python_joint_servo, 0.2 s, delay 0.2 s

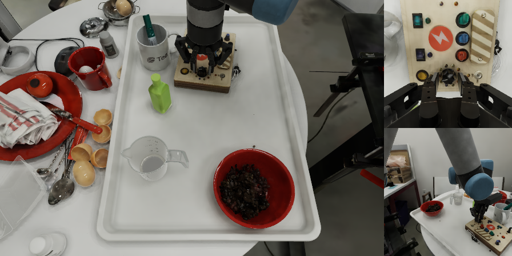R joints -212 -57 124 -156 -90 65, 485 -143 63, 0 0 -100, -99 11 0, 31. Camera 485 292 568, 3 -45 -89, -100 -6 0
arm.servo_j([-3.695, -0.995, 2.157, -2.731, -1.570, 1.131])
arm.gripper.move(0.031)

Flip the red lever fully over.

arm.servo_j([-3.711, -1.056, 2.099, -2.530, -1.612, 1.106])
arm.gripper.move(0.015)
